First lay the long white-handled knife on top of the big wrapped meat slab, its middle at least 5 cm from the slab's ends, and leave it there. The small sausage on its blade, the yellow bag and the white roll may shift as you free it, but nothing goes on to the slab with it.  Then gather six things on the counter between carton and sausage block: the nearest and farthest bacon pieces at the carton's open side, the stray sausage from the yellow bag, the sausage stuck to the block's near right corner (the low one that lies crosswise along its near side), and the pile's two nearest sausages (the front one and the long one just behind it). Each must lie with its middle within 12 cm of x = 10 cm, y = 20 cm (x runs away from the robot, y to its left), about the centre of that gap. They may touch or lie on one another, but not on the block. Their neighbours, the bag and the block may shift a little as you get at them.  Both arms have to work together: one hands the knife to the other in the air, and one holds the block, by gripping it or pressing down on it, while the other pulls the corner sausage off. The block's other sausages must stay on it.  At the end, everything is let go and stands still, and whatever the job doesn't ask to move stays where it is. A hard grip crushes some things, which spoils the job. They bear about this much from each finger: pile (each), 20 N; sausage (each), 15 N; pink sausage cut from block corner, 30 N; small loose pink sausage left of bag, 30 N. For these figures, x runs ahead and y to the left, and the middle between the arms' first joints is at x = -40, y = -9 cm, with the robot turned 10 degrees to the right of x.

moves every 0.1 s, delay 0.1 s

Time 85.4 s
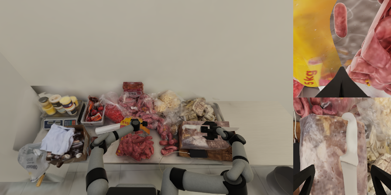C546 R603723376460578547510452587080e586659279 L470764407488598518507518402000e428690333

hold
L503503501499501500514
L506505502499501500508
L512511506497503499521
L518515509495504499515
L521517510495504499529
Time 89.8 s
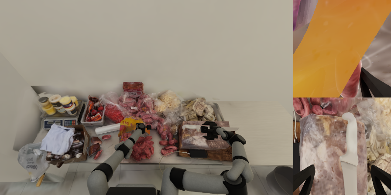C546 R603723376460578547510452587080e586659279 L479798417487598514507515401047e459710334

L503501499500500500495
L498499502500500501495
L500500499499500500495
L503502498499500499495
L501501499500500500495
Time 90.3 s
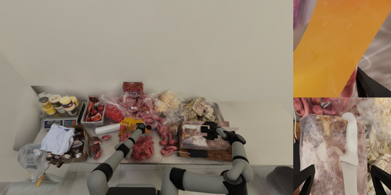C546 R603723376460578547510452587080e586659279 L479798417488598514507515401037e459710334

L501500499500500500495
L500499500500500500495
L499500501500500500495
L499500501500500500495
L499499501501500500495
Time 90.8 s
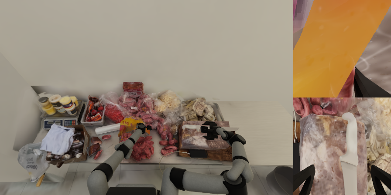C546 R603723376460578547510452587080e586659279 L479798416488598514507514401031e459710334

L501500500500500500495
L499500500500500500508
hold
hold
hold
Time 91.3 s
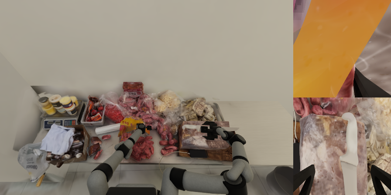C546 R603723376460578547510452587080e586659279 L479798416488598513507514401030e459710334

hold
L500495500
L501490499
L500477500
L498467501
L495455502
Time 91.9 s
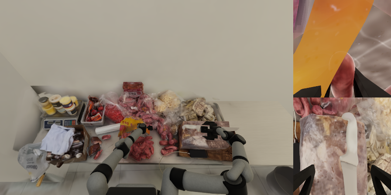C546 R603723376460578547510452587080e586659279 L482792413489599512506512401030e455702334

L494447502
L485442497
L474441493501499500500
L453464480501498498500
L439487469500497497500
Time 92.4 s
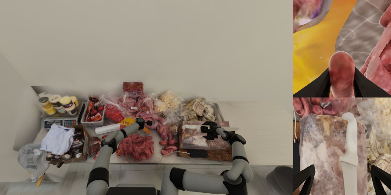C546 R603723376460578547510452587080e586659279 L479768411492599515505515401030e439690334

L430504460499496497500
L430505461500496496500
L437503460500498495500
L439504459499499495500
L440504458499498495500
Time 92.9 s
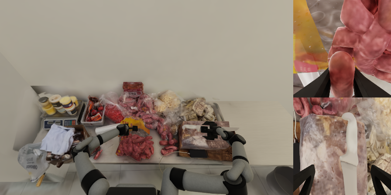C546 R603723376460578547510452587080e586659279 L449766393500599516508516402030e405682320

L440504458500498495500
L441504458500498495500
L441504457499498495500
L444511459499498495500
L448519461500498496500
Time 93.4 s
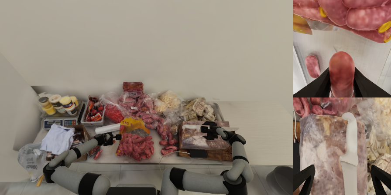C546 R603723376460578547510452587080e586659279 L420767375509598517510516402030e387674298

L469539473499499497500
L487554486
L501554495
L507547496
L504533500
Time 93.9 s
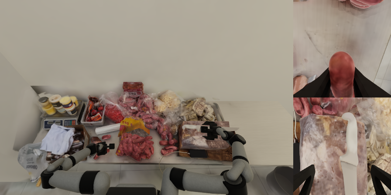C546 R603723376460578547510452587080e586659279 L409788365512598515512513402030e384679294

L501525502
L501515502
L501508501
L501503501
L500501502
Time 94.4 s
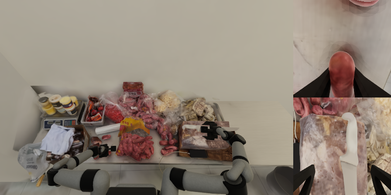C546 R603723376460578547510452587080e586659279 L410797365513598515512513402030e385686297

L500501502500500500517
L500501501500500500517
L500501501500500500509
hold
hold
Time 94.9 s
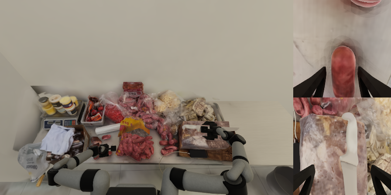C546 R603723376460578547510452587080e586659279 L410797365513598515512514402045e385686297

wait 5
L500496499
L499492500
L499483499
L500475499
L500455500
L498442498
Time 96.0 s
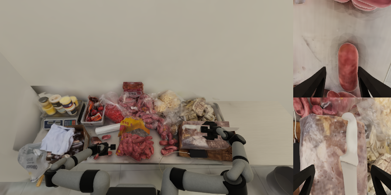C546 R603723376460578547510452587080e586659279 L410789366513598516511515402045e385681295

L507436499
L517440499
L543464497499499498500
L559485497499498496500
L570499496498498495500
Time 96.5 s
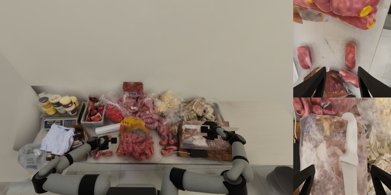C546 R603723376460578547510452587080e586659279 L421764367513598517513515402045e385669290

L572500497499499496500
L571501497499500496500
L571500498499499496500
L571500497499499496500
L573500496499500495500
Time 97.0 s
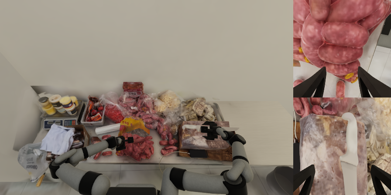C546 R603723376460578547510452587080e586659279 L454764366518597517518513403045e391680306

L572501495498500496500
L571502495498499496500
L570502496498499496500
L570502495498500496500
L570501494498500496500
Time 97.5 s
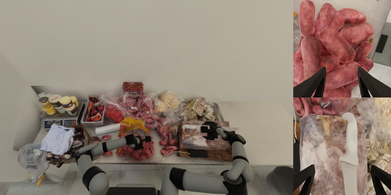C546 R603723376460578547510452587080e586659279 L489764366524596517521512403045e409698323

L571500494498499496500
L570500494498499496500
L571499493498500496500e561514513
L570500495498500497500e561505509
L569500497499500497500
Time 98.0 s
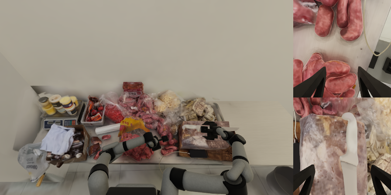C546 R603723376460578547510452587080e586659279 L522764365529595516526508404045e437713331

L560514496500501497500
L547529496
L527540498
L519540498
L513528497
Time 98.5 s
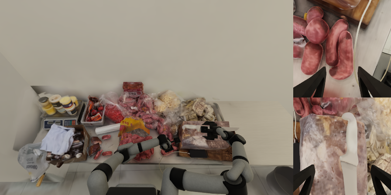C546 R603723376460578547510452587080e586659279 L546776365531594516527508404045e459714330

L508519497
L506508498
L503503496
L501501497
L500501497
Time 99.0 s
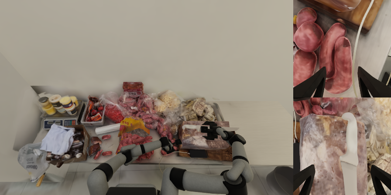C546 R603723376460578547510452587080e586659279 L549783365531594516527507404045e463715329

L500501497
L500501497
L499501498
L499501499
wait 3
L499504499
L499508499
L499517500500502499500
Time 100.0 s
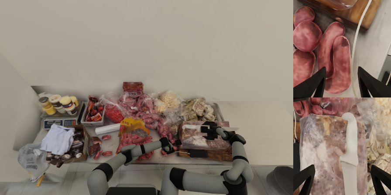C546 R603723376460578547510452587080e586659279 L549783364531594515526507404045e463715328

L497524501500503499500
L495524501
L496520502
L500513498
L503508493
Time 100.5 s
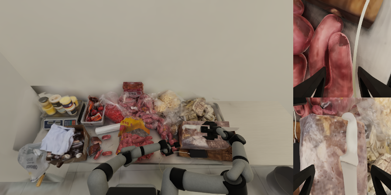C546 R603723376460578547510452587080e586659279 L547793364532594514523506403045e463717327

L505506492
L505507491
L504509491
L502512494
L499512497
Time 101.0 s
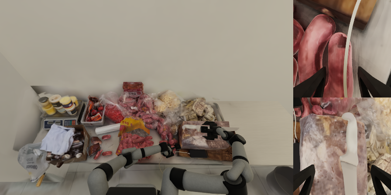C546 R603723376460578547510452587080e586659279 L549796362533593515523508403045e463719326

L499510496
L500505498
hold
L501500500500501500495
L501500500500501500495
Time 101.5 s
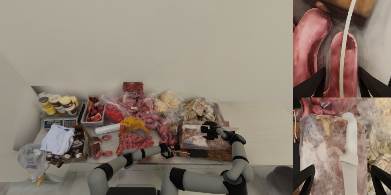C546 R603723376460578547510452587080e586659279 L548799361533594514523506403044e464720325

L500501500500500500494
L500501500500500500494
L500500501501500500494
L500500501500500500507
hold
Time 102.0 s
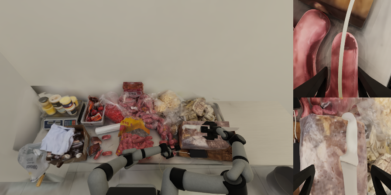C546 R603723376460578547510452587080e586659279 L549799361533593514523506403040e464720325

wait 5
L499496500
L499492500
L497481500
L496471499
L494451501
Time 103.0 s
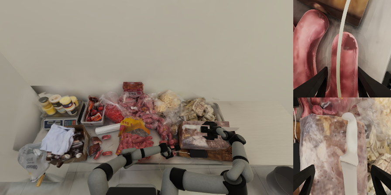C546 R603723376460578547510452587080e586659279 L548795360533594513521506403040e462719326

L491437502
L485433503
L479437503
L457458506
L441474509501498501500
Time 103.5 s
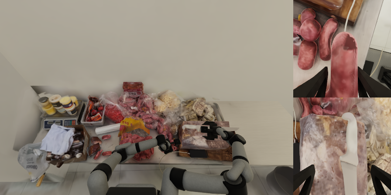C546 R603723376460578547510452587080e586659279 L542765359534593513521506402040e451714331

L428492511500497503500
L427499512500497502500
L429500511
L430498511501497501500e438459486
L429498511501497502500e443456481
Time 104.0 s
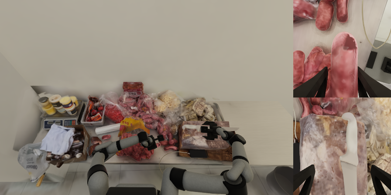C546 R603723376460578547510452587080e586659279 L509762365533593514524505403040e423707328

L429497510
L429497512501498501500
L429498510501497501500
L430498509
L430498509
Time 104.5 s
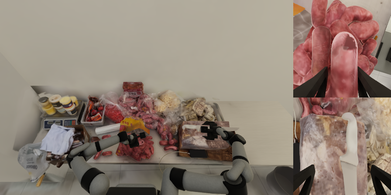C546 R603723376460578547510452587080e586659279 L476762371533593514527505404040e399688316

L430498509501498502500
L430498509501497502500
L430499509501497501500
L430499509500497501500
L431503509500497501500
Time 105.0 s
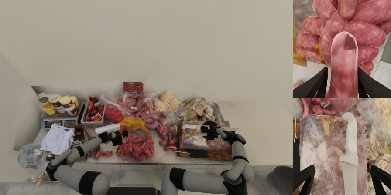C546 R603723376460578547510452587080e586659279 L442762375532593515528506404040e388678301

L433506509
L451526506
L468544503500498501500
L492557499
L504558500e501541512
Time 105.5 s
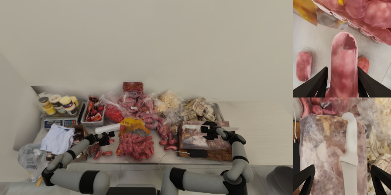C546 R603723376460578547510452587080e586659279 L416775379530594516531506405040e385680297

L507548503e502538510
L504542501
L502532501
L502523504
L503512505
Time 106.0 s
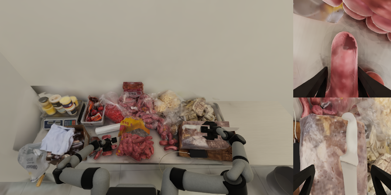C546 R603723376460578547510452587080e586659279 L417797377531594514531504405040e386695301

L502505505
L501502504
L501501503
L501501502501499500514
L501501502501499500512
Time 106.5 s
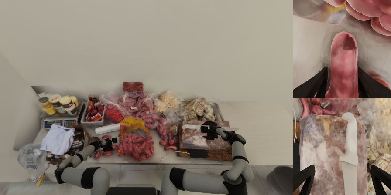C546 R603723376460578547510452587080e586659279 L417799379531594515531505405043e387697302

L501501502501499500506
L500500502
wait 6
L500496500
L500492500
L500483500
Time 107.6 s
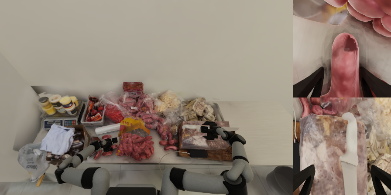C546 R603723376460578547510452587080e586659279 L417799379531594516531506405052e387697302

L499476500
L499456501
L499444497
L505436499
L509436500
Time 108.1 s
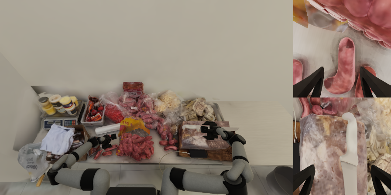C546 R603723376460578547510452587080e586659279 L418779380531593518532507405052e385687299

L534458496499502499500
L554477496
L569495493499504498500
L573499494499505498500
L569500496500503499500
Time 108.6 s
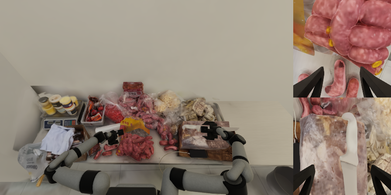C546 R603723376460578547510452587080e586659279 L439764379532593517530507405052e387681301

L570499497500503498500
L571500494499504498500
L571500494499504499500e525531532
L572500493499504498500e530533532
L572500495500504497500
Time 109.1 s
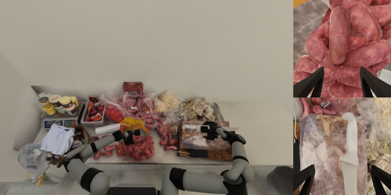C546 R603723376460578547510452587080e586659279 L472764377533593516526507404052e398692315

L569500496500503499500
L569500497500503499500
L572499495500504498500
L570499495500503498500
L569500494499503499500
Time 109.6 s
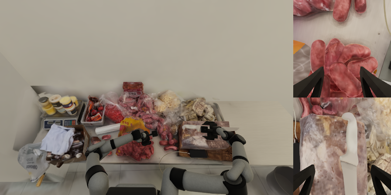C546 R603723376460578547510452587080e586659279 L506764375536592515522507403052e420704328

L569499495500503499500
L569500496501503499500
L568503494500504499500
L556518495500503500496
L546530496
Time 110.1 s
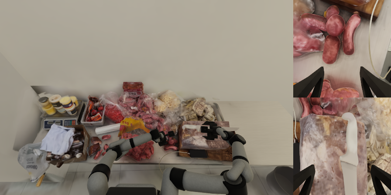C546 R603723376460578547510452587080e586659279 L538765374537592514520507402051e448709333

L529540496
L520541498e525507493
L514529499
L510518498
L508506498
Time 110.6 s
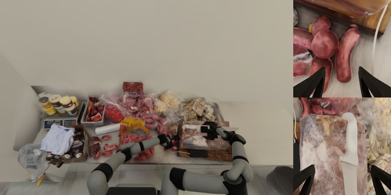C546 R603723376460578547510452587080e586659279 L549782374537592514520507402048e462712330

L504502497
L501502498
L501502498
L500502498
L500502498
hold
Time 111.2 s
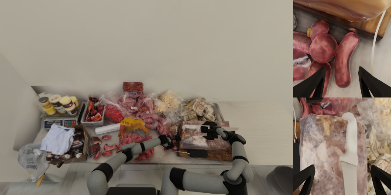C546 R603723376460578547510452587080e586659279 L551783374538592514519507402048e464712330

hold
hold
L500503499
L500507499
L498515499
L497521499
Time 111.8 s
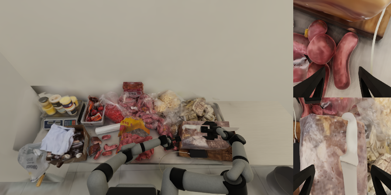C546 R603723376460578547510452587080e586659279 L551785374538592514518507402048e464713329

L497521498
L498519498500499500500
L501513497
L502510496
L503507496
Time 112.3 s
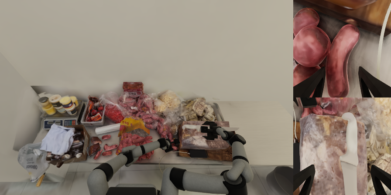C546 R603723376460578547510452587080e586659279 L550794372538592513519506402048e465716327

L502508496
L500510495
L499512496
L498509499
L500505500
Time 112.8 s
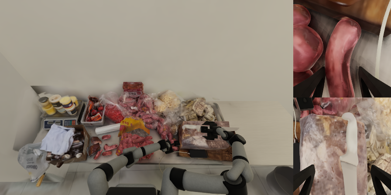C546 R603723376460578547510452587080e586659279 L550798371538592513519507402048e466718326

hold
hold
L500500500500500500495
L500500501500500500495
L500500501500500500494
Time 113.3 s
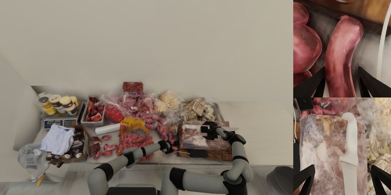C546 R603723376460578547510452587080e586659279 L550799371538592514519507402042e466718326

L500499501500500500494
L501499500500500500494
L501499500500500500494
L501499500500500500494
L500499500500500500494
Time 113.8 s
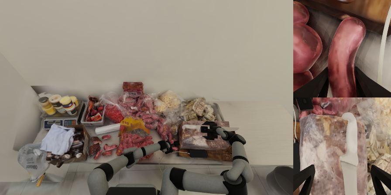C546 R603723376460578547510452587080e586659279 L550799371538592514519507402035e466718326

L500499500500500500494
L500500500500500500495
L499501500500499500495
L500500500500500500507
hold
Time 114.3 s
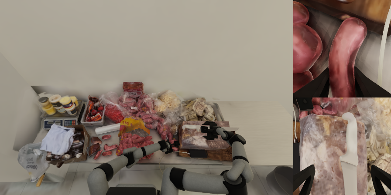C546 R603723376460578547510452587080e586659279 L550799371538592514519507402032e466718326

hold
hold
L500496499
L499492500
L498481499
L496471500
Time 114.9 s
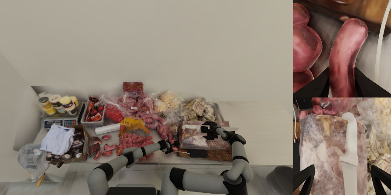C546 R603723376460578547510452587080e586659279 L550797370538592513519506402032e465718327

L492452502
L488440502
L482435507
L476438507
L455459510500500501500
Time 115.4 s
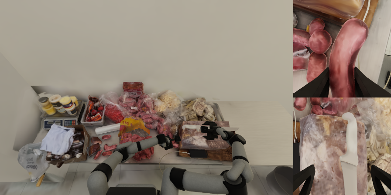C546 R603723376460578547510452587080e586659279 L546770369538591513517506402032e454711331

L439476513500501502500
L426494515500500503500
L425500517500500502500
L429500514500502501500
L429500513500502502500
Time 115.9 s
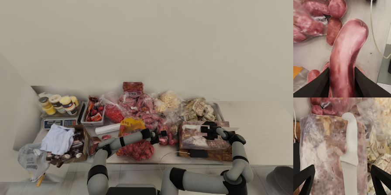C546 R603723376460578547510452587080e586659279 L517761375538592512515507401032e429701332

L429500512500502502500
L428499514501501502500
L428499514502501502500
L429499513501502502500
L429499512500502502500
